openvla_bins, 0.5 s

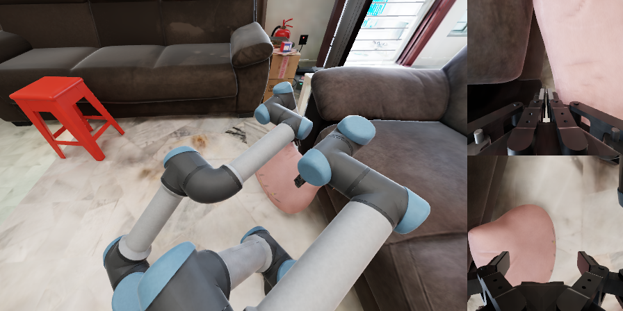R 274 91 654, -5 53 85, -89 36 -27, 85. L 320 -65 879, 42 74 53, -90 41 15, 3. Camera 914, -1 -68 -74

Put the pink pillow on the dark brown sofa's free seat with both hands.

128 128 128 128 128 128 255 128 129 130 128 128 128 9
